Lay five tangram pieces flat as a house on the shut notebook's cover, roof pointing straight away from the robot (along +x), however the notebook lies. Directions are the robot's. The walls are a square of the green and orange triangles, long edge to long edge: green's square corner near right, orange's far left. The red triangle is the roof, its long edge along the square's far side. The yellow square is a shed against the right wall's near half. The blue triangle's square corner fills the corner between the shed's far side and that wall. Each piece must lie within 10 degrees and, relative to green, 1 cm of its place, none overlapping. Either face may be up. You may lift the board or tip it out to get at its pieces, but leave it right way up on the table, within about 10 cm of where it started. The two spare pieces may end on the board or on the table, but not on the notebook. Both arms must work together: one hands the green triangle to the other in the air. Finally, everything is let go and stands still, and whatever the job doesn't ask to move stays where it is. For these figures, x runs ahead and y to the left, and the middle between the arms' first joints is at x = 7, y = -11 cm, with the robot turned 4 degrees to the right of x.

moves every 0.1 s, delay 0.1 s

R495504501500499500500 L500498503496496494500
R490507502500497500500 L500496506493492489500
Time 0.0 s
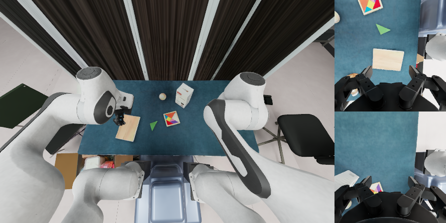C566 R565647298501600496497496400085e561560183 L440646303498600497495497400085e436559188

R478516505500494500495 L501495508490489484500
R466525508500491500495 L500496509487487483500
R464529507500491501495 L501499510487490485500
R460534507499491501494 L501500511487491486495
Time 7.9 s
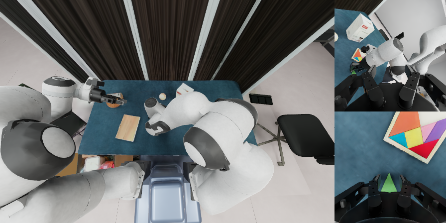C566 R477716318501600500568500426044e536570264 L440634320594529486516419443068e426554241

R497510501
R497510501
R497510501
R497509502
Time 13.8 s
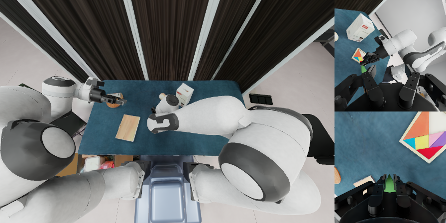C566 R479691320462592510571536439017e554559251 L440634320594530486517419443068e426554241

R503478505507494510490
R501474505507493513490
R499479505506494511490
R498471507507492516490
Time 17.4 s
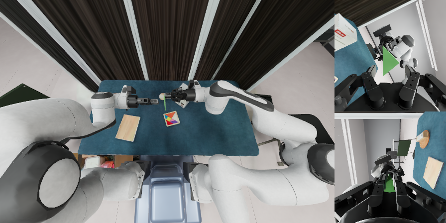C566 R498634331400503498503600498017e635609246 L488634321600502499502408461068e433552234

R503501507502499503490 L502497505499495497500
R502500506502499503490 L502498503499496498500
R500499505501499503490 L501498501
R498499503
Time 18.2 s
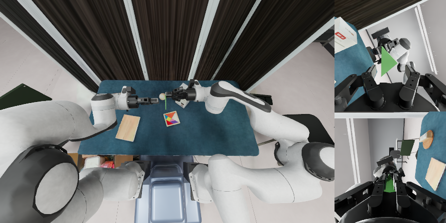C566 R499634333400498496498600500017e636614247 L488633322600500504501407462068e433552233

hold
R501502501
R501502501
R501502500
R501502500
R501502499
R501502500
R501502500
hold
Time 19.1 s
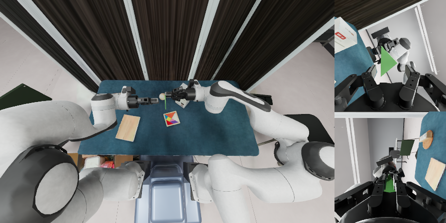C566 R499635333400499496499600500017e636614248 L488633322600500504501407462068e433552233

hold
hold
hold
hold
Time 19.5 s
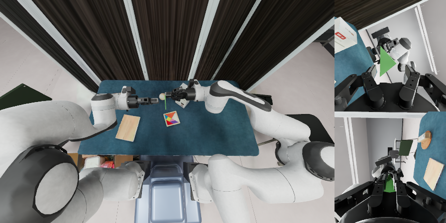C566 R499635333400501496501600500017e636613248 L488633322600500504501407462068e433552233

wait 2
L507503502503500500500
L513505503506500500500
R500499498 L517506504508500500500
R499499498 L515506503507500500500
R499499498 L513506502505500500500
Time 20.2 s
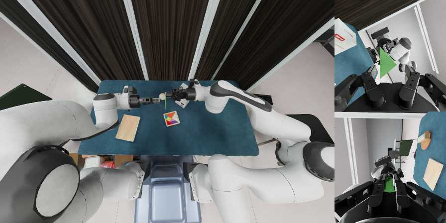C566 R499635333400501497501600500017e636613247 L492633323600500504502409458068e433552233

R499499498 L510506502504500500500
R499499498 L510505502503500500500
R499499498 L508505501
R499499498 L508505501
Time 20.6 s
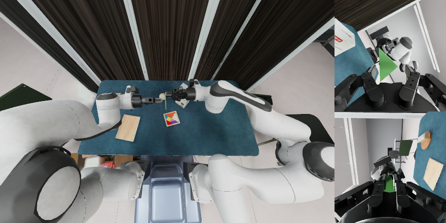C566 R499635333400501497501600500017e636613247 L494634323600501504502409458068e434552233

L508505502
L507505502
L506505501
L505505501
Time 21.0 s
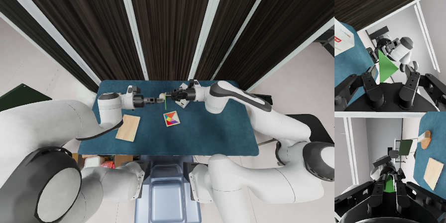C566 R499635333400501496501600500017e636613247 L496634323600501503502409458068e434552233

R501498501 L504505501
L503505501
L503505501
L503505501
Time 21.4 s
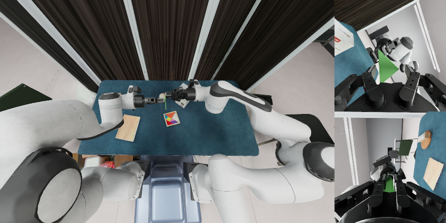C566 R499635333400501497501600500017e636613247 L497634323600501503502410458068e434552233

L502505501
L502505501
L501504501
L501503500
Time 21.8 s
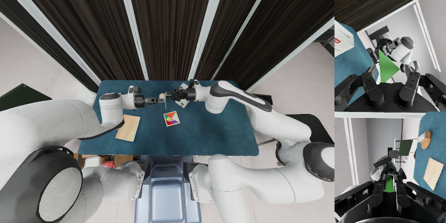C566 R499635333400501497501600500017e636613247 L497635323600500504502410456068e434552234

hold
hold
hold
L499498500
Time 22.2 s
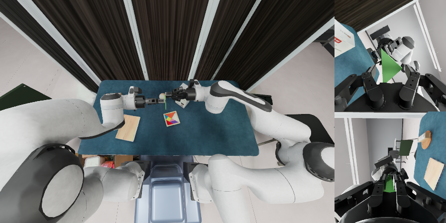C566 R499635333400500497500600500017e636613247 L498635323600500504502410456068e435552234

L499498500
L499498500
L499498500
L499498500
L499498500
L499498500500500500460
L499498500500500500460
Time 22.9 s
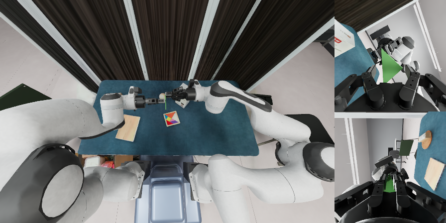C566 R499635333400500497500600500017e636613247 L498635323600500504502410456068e435552234

L499498500500500500460
L499498500500500500460
R499500498 L499500500500500500460
R499500498 L499500500500500500460
